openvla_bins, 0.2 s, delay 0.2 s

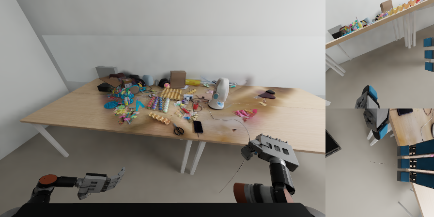R 463 245 547, 0 81 58, -94 20 -27, 42, tips -99 -62 138, -103 -117 138, -78 -135 135, -51 -150 132. L -433 471 751, -28 -21 94, 96 -12 26, 144, tips -104 36 147, -157 205 127, -127 221 126, -94 234 127. Base. Camera 729, 0 -81 -58

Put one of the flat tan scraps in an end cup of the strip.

128 128 128 128 128 128 77 128 128 128 128 128 128 128 128 128 128 128 128 128 128 128 128 128 128 254 128 128 128 128 128 128 128 128 128 128 128 128 136 127 131
